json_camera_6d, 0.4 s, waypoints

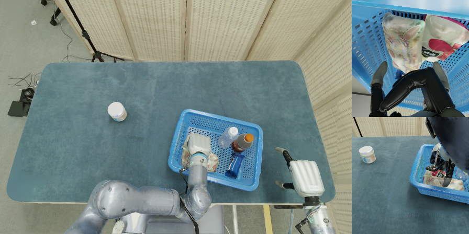R 370 178 677, -56 -2 83, 0 -100 -2, 103, tips -41 70 135, -47 164 138, -44 86 82, -52 85 64, -65 83 51. L 101 150 774, 40 53 74, 19 -84 50, 87, tips 32 72 133, 50 149 142, 48 82 96, 54 78 73, 64 80 57. Camera 846, 0 -37 -93
{"right": {"position": [0.370, 0.178, 0.677], "rotation": [-0.827, 0.012, -0.562, -0.001, -1.000, -0.019], "gripper": 0.103, "thumb": [-0.041, 0.070, 0.135], "index": [-0.047, 0.164, 0.138], "middle": [-0.044, 0.086, 0.082], "ring": [-0.052, 0.085, 0.064], "little": [-0.065, 0.083, 0.051]}, "left": {"position": [0.101, 0.150, 0.774], "rotation": [-0.896, 0.064, 0.440, 0.186, -0.844, 0.503], "gripper": 0.087, "thumb": [0.032, 0.072, 0.133], "index": [0.050, 0.149, 0.142], "middle": [0.048, 0.082, 0.096], "ring": [0.054, 0.078, 0.073], "little": [0.064, 0.080, 0.057]}}

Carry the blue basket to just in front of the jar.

{"right": {"position": [0.371, 0.172, 0.665], "rotation": [-0.735, -0.216, -0.643, 0.199, -0.975, 0.099], "gripper": 0.095, "thumb": [-0.041, 0.072, 0.134], "index": [-0.047, 0.161, 0.138], "middle": [-0.044, 0.086, 0.082], "ring": [-0.052, 0.085, 0.064], "little": [-0.065, 0.083, 0.051]}, "left": {"position": [0.101, 0.148, 0.770], "rotation": [-0.884, 0.141, 0.446, 0.131, -0.841, 0.525], "gripper": 0.094, "thumb": [0.032, 0.073, 0.133], "index": [0.050, 0.149, 0.142], "middle": [0.048, 0.082, 0.096], "ring": [0.054, 0.078, 0.073], "little": [0.064, 0.080, 0.057]}}
